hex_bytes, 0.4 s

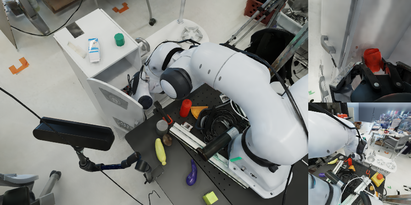R -156 1176 641, -29 77 56, -73 -56 39, 42. Camera 1212, -2 90 44, 100 2 0

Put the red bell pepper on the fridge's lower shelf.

7FB8047FE800800800F9F
